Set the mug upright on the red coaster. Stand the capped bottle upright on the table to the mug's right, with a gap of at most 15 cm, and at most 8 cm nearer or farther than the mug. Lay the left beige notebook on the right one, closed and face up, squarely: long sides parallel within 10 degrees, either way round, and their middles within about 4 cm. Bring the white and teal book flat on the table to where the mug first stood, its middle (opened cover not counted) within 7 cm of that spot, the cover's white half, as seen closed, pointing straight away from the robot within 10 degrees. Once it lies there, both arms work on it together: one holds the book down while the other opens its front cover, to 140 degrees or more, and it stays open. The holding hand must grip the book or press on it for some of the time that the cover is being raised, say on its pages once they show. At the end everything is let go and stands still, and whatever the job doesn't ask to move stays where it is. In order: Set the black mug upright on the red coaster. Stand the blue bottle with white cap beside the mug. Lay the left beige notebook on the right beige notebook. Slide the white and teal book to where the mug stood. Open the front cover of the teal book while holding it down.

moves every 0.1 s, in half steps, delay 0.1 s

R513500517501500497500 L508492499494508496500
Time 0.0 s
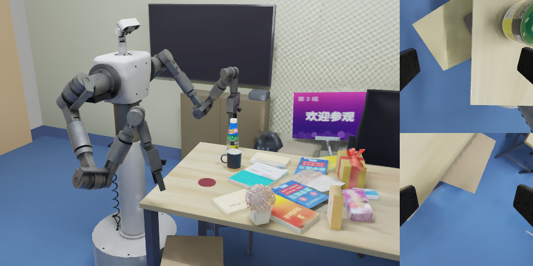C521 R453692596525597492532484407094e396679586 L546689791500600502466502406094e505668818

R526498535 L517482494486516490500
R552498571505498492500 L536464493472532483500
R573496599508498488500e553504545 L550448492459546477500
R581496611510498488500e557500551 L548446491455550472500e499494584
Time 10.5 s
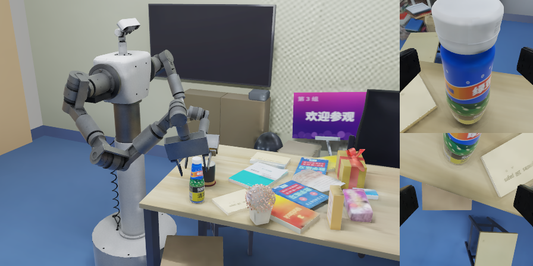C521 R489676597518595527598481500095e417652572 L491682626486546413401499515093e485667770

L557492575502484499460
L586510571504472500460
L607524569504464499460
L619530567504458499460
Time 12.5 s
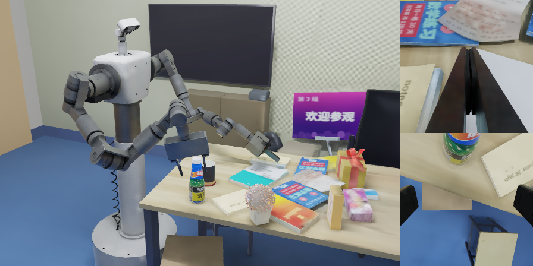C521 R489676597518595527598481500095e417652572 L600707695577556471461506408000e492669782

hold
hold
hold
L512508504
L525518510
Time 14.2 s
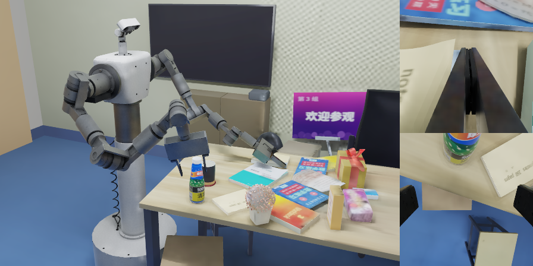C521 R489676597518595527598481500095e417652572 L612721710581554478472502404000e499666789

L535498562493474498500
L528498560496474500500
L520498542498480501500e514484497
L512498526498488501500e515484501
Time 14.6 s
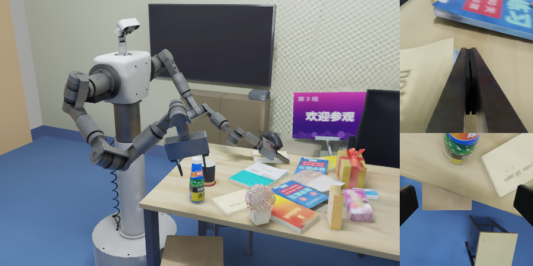C521 R489676597518595527598481500095e417652572 L619721722584553491491498400000e500665788

L506498511
L501500504
hold
hold
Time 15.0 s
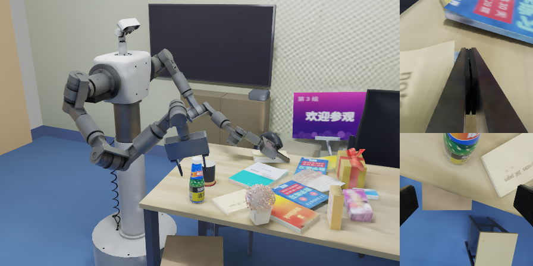C521 R489676597518595527598481500095e417652572 L620720724585553493493497400000e502663788

L502502512500496504500
L506502521497492510500
L511500541494482519500
L515500558493474526500
L513498564487472528500
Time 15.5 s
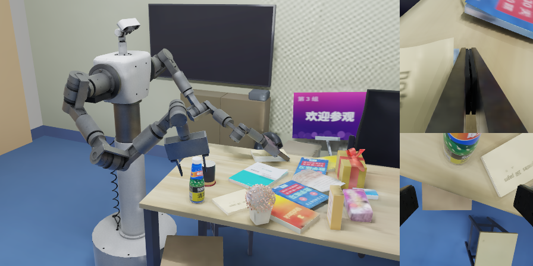C521 R489676597518595527598481500095e417652572 L622721733577564501506494400000e504659787

L510498567483470530500
L504496569479470529500
L498498569476472528500e531474533
L492500571475470524500e527488543
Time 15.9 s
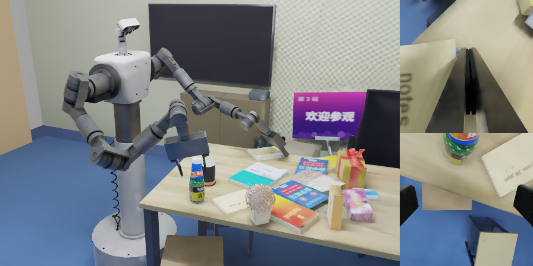C521 R489676597518595527598481500095e417652572 L622721747560580505530483406000e510652789

L490498572474468522500
L493500550480478516500
L496498529486486509500
L498470511493492505500
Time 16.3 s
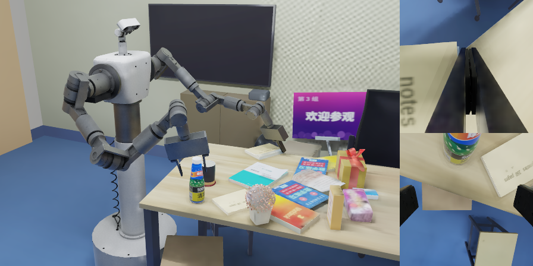C521 R489676597518595527598481500095e417652572 L621720759549587502549474417000e513652797

L499442496
L489446521481506494540
L478460555464510490540
L464490599453512488540
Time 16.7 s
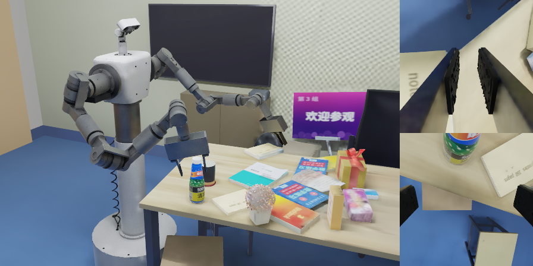C521 R489676597518595527598481500095e417652572 L618709764552585488545461420038e508660809

L460494606441516484523
L459498615439516484509
L461496614439516484500
L454504594441516484500
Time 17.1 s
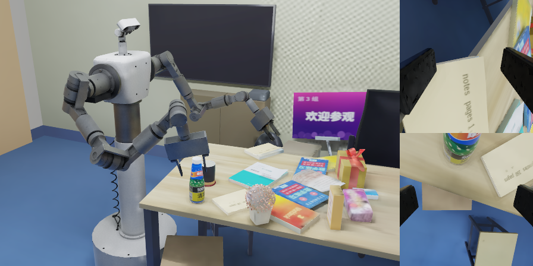C521 R489676597518595527598481500095e417652572 L610706786557561445527423442061e491678839

L446512573441514485500
L432536523445514488500
L420554478449512489500
L436546472463508492500
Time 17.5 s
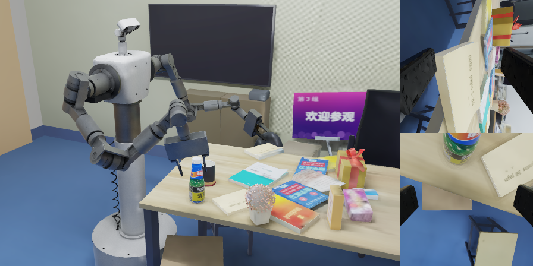C521 R489676597518595527598481500095e417652572 L596713792554527421511404475061e477684852

L460530478477504496500
L483510487490502497500
hold
hold
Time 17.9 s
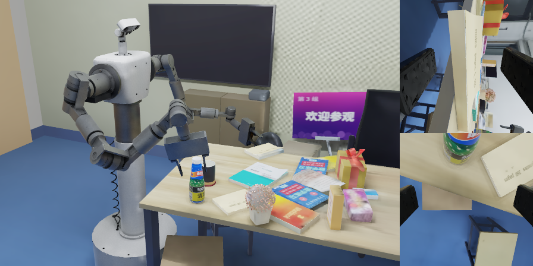C521 R489676597518595527598481500095e417652572 L591718790553518417509402484061e475687847

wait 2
L517504487500510500500
L532508477500518500500
L536504465498510501488
L532502454498502501488
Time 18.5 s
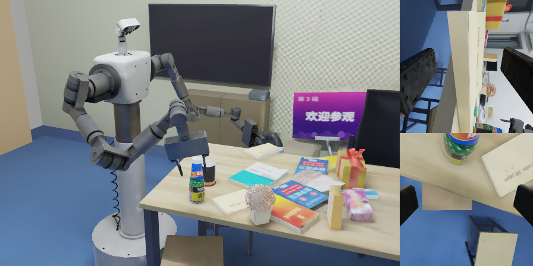C521 R489676597518595527598481500095e417652572 L596719785547518413508402484053e483682846

L520504461
L513502476
L506502487500500500460
L504500494500500500460
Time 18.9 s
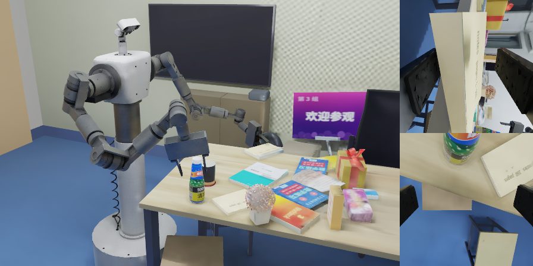C521 R489676597518595527598481500095e417652572 L599721780547518413508402484029e489679842

L503500497500500500470
L501498497502500499479
L499500498502500499480
L501500497499500498480
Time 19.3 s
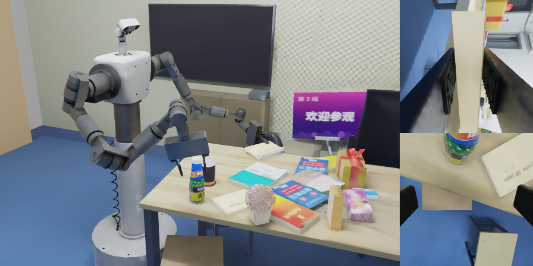C521 R489676597518595527598481500095e417652572 L600719779547517413509402485019e489679841

hold
hold
hold
hold
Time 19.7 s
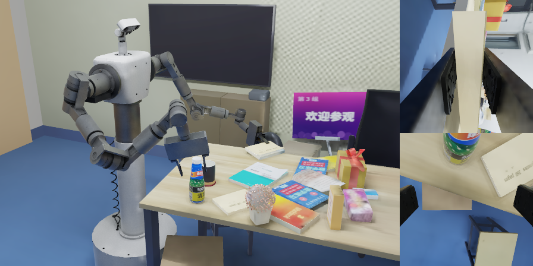C521 R489676597518595527598481500095e417652572 L600719779547517413508401485019e489679842

L497492499504502500490
L497482499507502502490
L496464495513504506490
L495446493518506508490
L493444486517504506490
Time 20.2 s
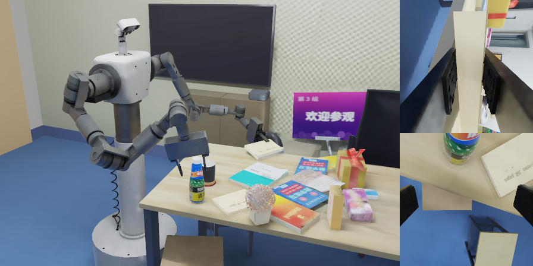C521 R489676597518595527598481500095e417652572 L598713777543528414512404475018e487680845

L489444476515504507490
L481458454511504507490
L477468438508504505490
L471482415506502504490
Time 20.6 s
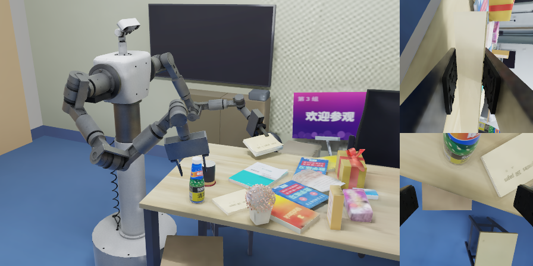C521 R489676597518595527598481500095e417652572 L595703768539538416515408465018e486681845

L465490400503502503490
L460494391
L462496390
L461498389499502503490
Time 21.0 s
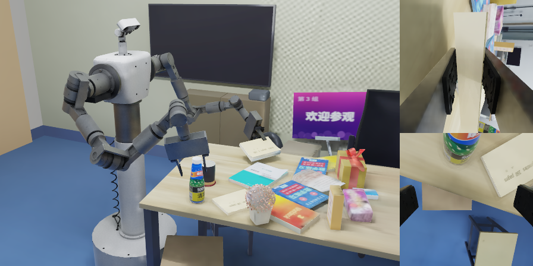C521 R489676597518595527598481500095e417652572 L587703746538540417516408463018e484685835

L459496389
L459494389500502504490e481514413
L461494389e481508409
L463494388
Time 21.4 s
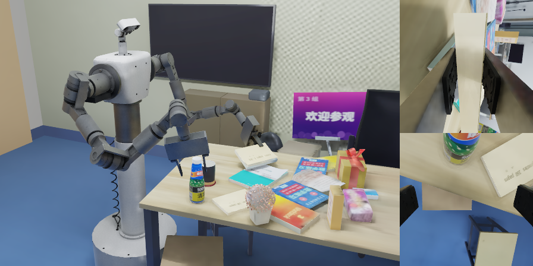C521 R489676597518595527598481500095e417652572 L579703722536542416516409462018e480688818

L461494389499502503490
L461494389
L461494389499502503490
L458494387
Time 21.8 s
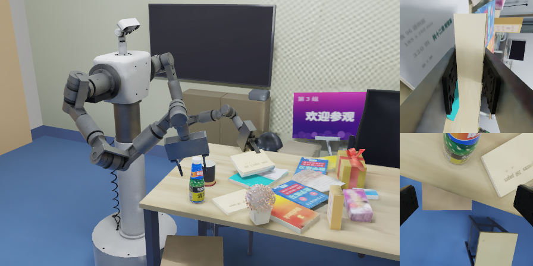C521 R489676597518595527598481500095e417652572 L570703698534542416516409461018e476687801

L460494387500502504490
L461494389e505482451
L461492389e511480460
L460494391501502502490
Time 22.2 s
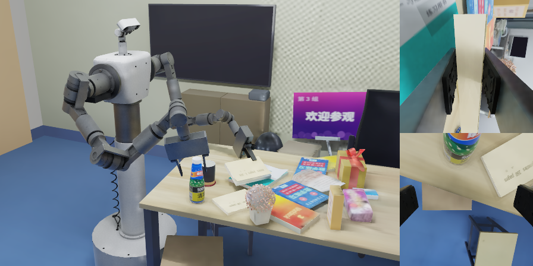C521 R489676597518595527598481500095e417652572 L562702674533543416517410460018e474683787

L462494390
L461492389499502503490
L459492389e515460448
L463492394499502503490e534458464
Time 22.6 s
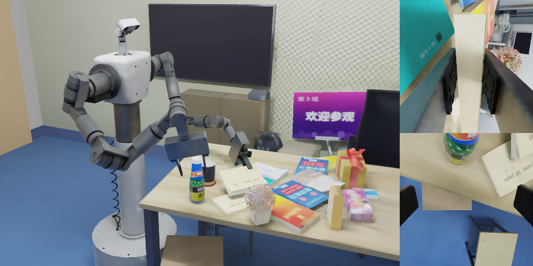C521 R489676597518595527598481500095e417652572 L553702650530544416518410460018e475676774

L468498401
L478504423
L486510444499502503490e542456482
L496522467e537464491
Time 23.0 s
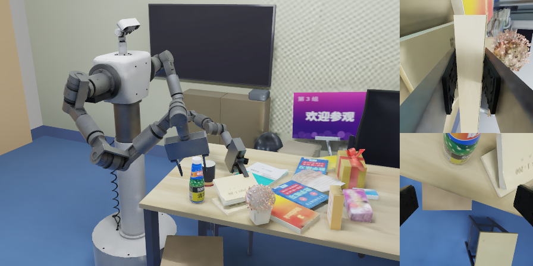C521 R489676597518595527598481500095e417652572 L547704633528545415518411459018e481668768

L505524483
L505518490
L502510493
L501506497e515494505
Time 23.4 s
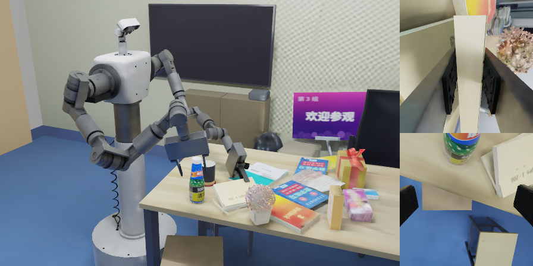C521 R489676597518595527598481500095e417652572 L549707630529543415516410460018e485663766

Le511496507
hold
hold
hold
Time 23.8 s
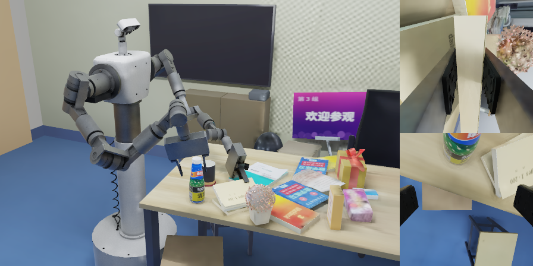C521 R489676597518595527598481500095e417652572 L548707630528543414517410460018e486662766

L499502503501498502540
L500502504501498502540
L498502505500500500540
Re510510516 L496500508500500500524
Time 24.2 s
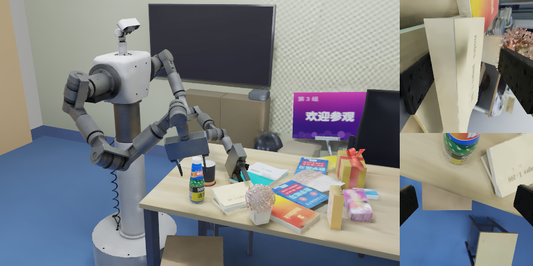C521 R489676597518595527598481500095e418652572 L548708631529544415518410460068e486663767

Re511512519 L495500510500500500510e515508522
L495502510e518506525
L495502517
L491500522
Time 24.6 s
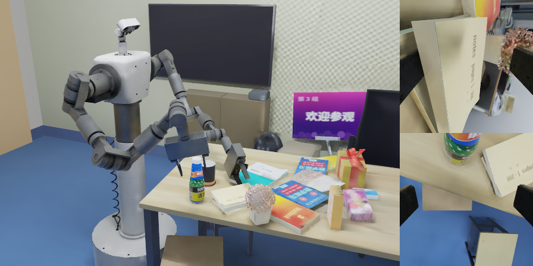C521 R489676598518595527598481501095e419653575 L547707633528544415518410460079e488666772

R514504510497496497500 L488498532
R529506521494492496500e528510535 L487496539
R561512544490482491500e545508552 L492478548501500497500e517526558
R588518566488476485500 L497462556503502497500e531516565
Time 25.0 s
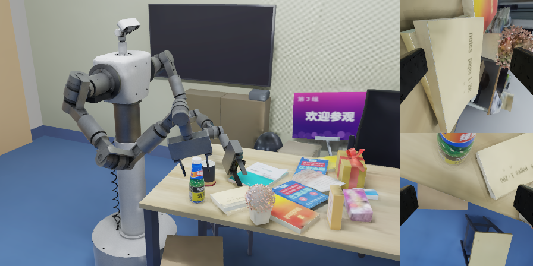C521 R496678602520595524597477509095e424654580 L544705641528544415519410460079e491669780

R598522575487474483500 L527460562523514481460
R601520578486472484500 L553462562538526469460
R599522583484470485500e554500576 L575462566547532461460
R595526589485470482500e548506583 L582466568554536457460e581386496
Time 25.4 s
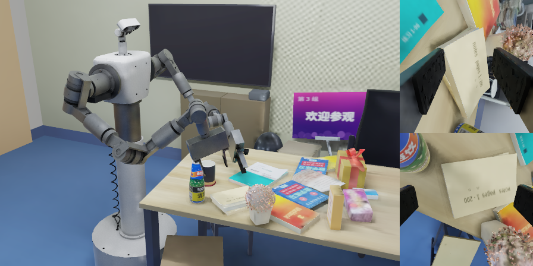C521 R518683618528594518589468532095e434653592 L553698654524559423492422437026e506658790

R586532594485470482500 L584476578549532460473e545424494
R581534594483468483500 L577492587543528467494
R573538601485468482500 L579508599538526471500
R568542605485470482500e519518587 L583518608533520475500e514492533
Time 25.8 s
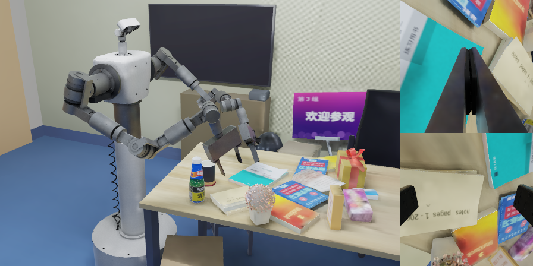C521 R536690639537592515573461556095e441654607 L570696673527576441456455422000e518642793

R563542602485470482500e516518590 L582524613532520476500e504516533
R557542603486472484500 L578530612530520476500
R542528572490480489500 L576526608530518476500
R523516545493488494500 L575526606530518476500e504510533
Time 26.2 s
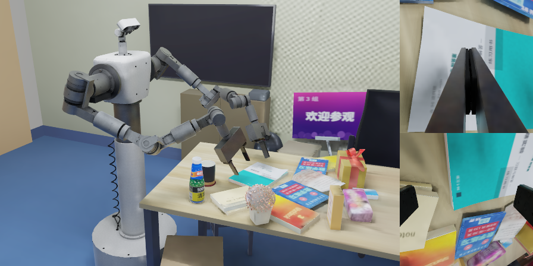C521 R548699659544588514555460573095e444657621 L587702698533583456438484423000e521641800

R509506520497494497500e499508532 L553516574520514484500e494524517
R501502504e495512527 L530512547512506491500
R499502503 L515506522504502494500
L505500507
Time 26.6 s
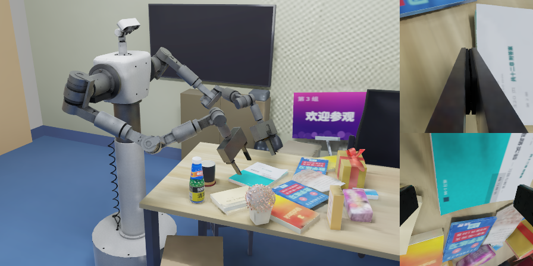C521 R550699660546588514553461575095e445657626 L596704709538584462432497427000e521642803

hold
hold
hold
hold
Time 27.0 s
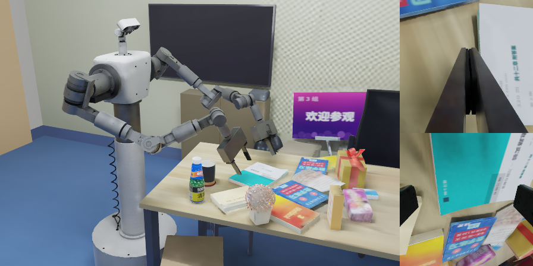C521 R550699660546588514553461575095e445658626 L596704709538584462432498427000e521642804

hold
hold
R503508501 L501508497
R504516500 L502516495
R511530502 L508530493
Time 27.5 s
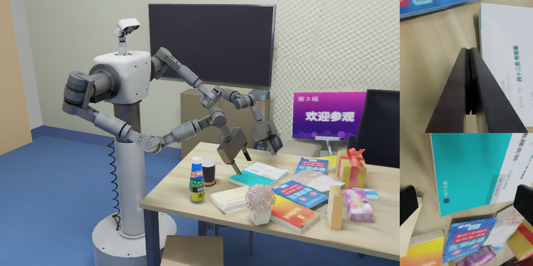C521 R550701660546588514553461575095e444658627 L596706709538584462432498426000e520643803

R518544502 L510542488e481518465
R520552501e497508527 L510550488e478520459
R520552501e498506529 L507554485
R518544508 L503542484
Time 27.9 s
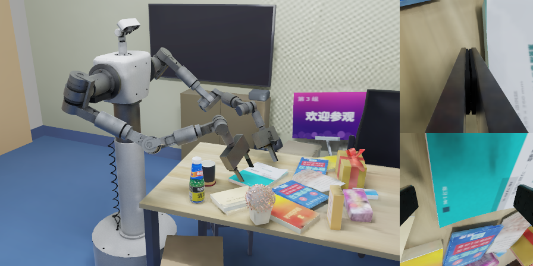C521 R554712660545588514553461575095e444658630 L599716707538584462432498427000e518646797

R518532508 L498530484
R516518513 L494516483
R516504515 L487506483
R510500511 L490502489
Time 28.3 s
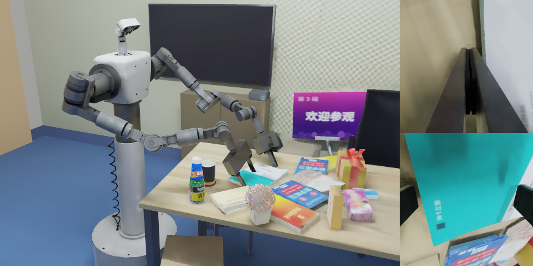C521 R558717663545588514553461575095e446657634 L598721704538584462432498426000e516646793

R507498508 L493502494
R504498505
hold
hold
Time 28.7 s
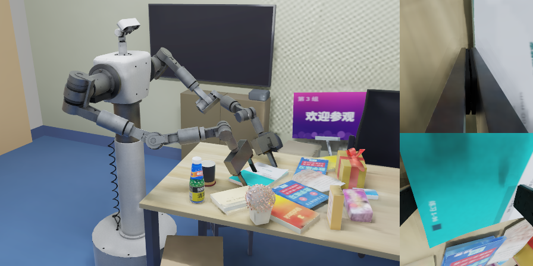C521 R558717663545588513553462575095e447655635 L597721703539584462432498426000e516646793

hold
R505500513 L500500506503500501500
R508498527503500503500 L501500515
R506496551508506505500 L509500531502506499500
R504496569512512508500 L515500548504512499500
